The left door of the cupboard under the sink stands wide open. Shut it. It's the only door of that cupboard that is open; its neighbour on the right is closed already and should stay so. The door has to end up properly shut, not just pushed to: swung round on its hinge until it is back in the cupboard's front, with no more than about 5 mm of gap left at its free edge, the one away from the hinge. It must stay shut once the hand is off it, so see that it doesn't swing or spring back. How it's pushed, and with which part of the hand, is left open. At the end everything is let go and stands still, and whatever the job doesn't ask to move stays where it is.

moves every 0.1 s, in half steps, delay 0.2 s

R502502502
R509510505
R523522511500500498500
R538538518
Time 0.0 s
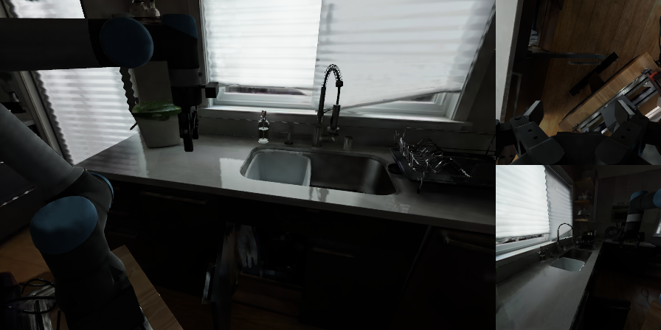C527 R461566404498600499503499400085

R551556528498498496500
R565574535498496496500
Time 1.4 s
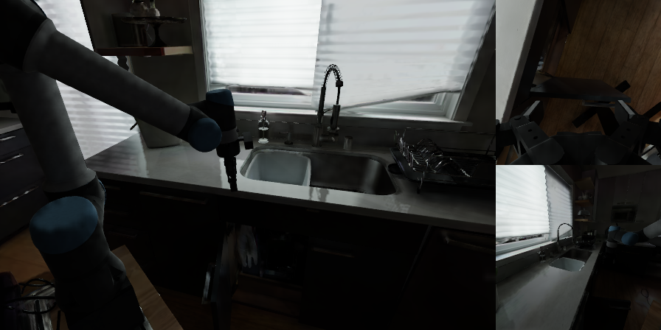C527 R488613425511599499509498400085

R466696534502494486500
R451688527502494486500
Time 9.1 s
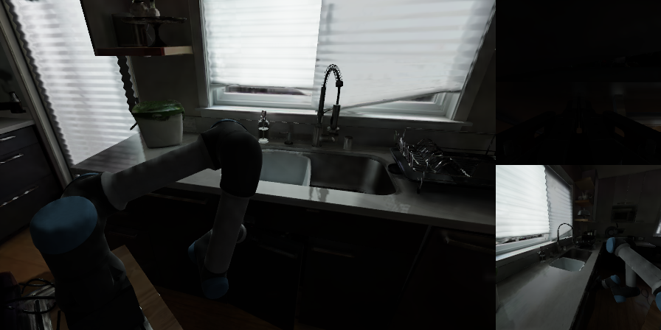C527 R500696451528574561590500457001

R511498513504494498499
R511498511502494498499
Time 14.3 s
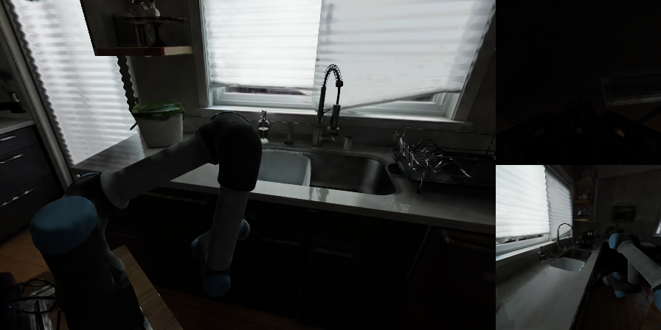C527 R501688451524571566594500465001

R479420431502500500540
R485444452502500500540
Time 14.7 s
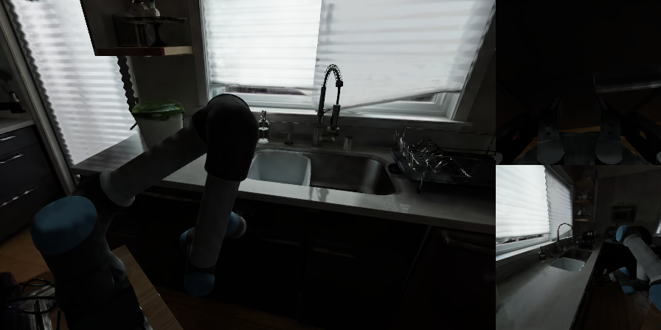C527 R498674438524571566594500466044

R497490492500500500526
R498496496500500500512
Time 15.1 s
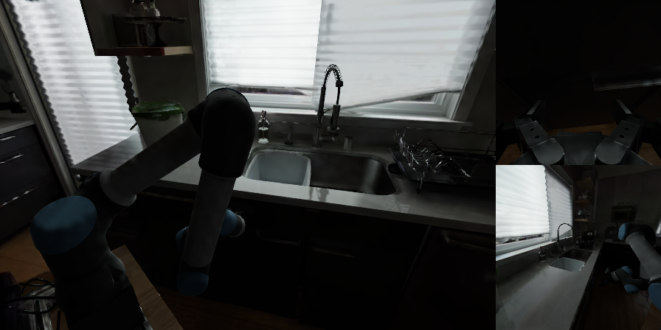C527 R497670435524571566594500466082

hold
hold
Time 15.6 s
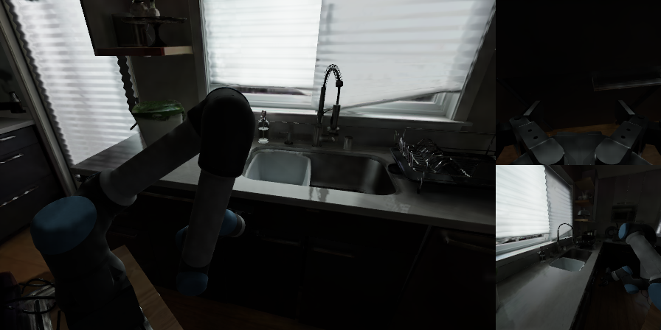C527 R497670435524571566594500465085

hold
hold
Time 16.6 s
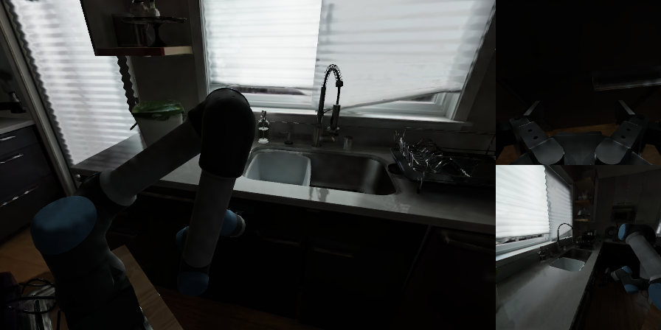C527 R497671435524571566594500466085

hold
hold
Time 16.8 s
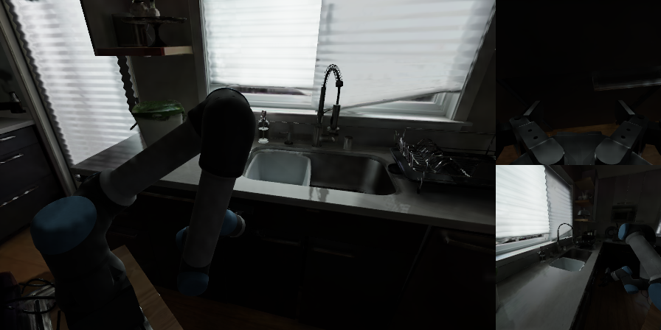C527 R497671435524571566594500466085

done
